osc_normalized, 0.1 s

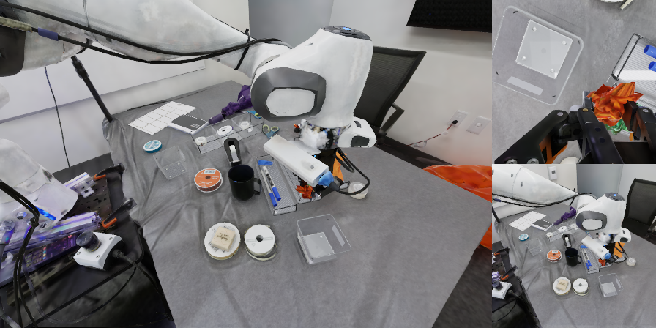R 604 -480 139, 0 -1 -100, 3 100 -1, 32. Camera 307 -658 536, 40 62 -67, 81 -58 -6

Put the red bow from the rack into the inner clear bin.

[-0.027, -0.060, -0.005, -0.004, -0.004, 0.067, 1.00]
